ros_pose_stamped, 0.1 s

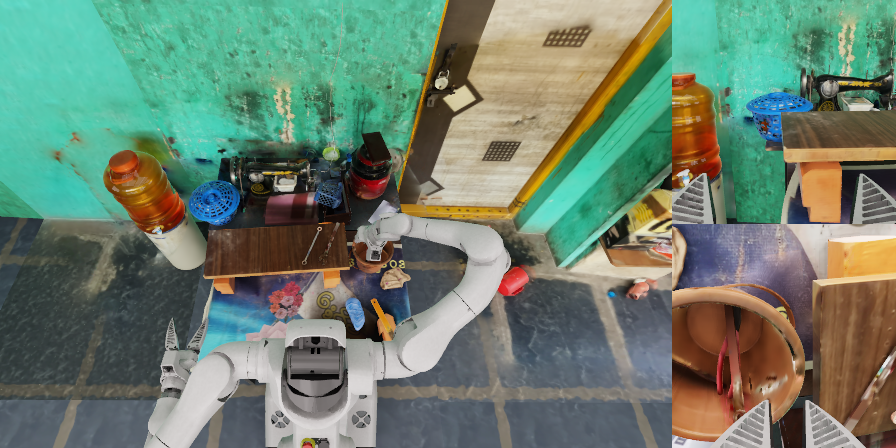R 528 -160 207, 35 18 -92, -2 98 18, 24. L 203 467 197, 98 3 -21, 3 -100 0, 108. Camera -163 -19 1507, 51 -3 -86, -1 -100 3
right_pose: {position: {x: 0.5281, y: -0.1595, z: 0.2071}, orientation: {x: 0.006, y: 0.980, z: 0.092, w: 0.178}}
right_gripper: {position: 0.0237}
left_pose: {position: {x: 0.2026, y: 0.4668, z: 0.1973}, orientation: {x: -0.778, y: -0.012, z: -0.628, w: 0.012}}
left_gripper: {position: 0.1078}

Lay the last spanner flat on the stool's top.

right_pose: {position: {x: 0.5349, y: -0.1734, z: 0.2114}, orientation: {x: -0.014, y: 0.983, z: 0.063, w: 0.172}}
right_gripper: {position: 0.0253}
left_pose: {position: {x: 0.2026, y: 0.4668, z: 0.1972}, orientation: {x: -0.778, y: -0.012, z: -0.628, w: 0.012}}
left_gripper: {position: 0.1101}
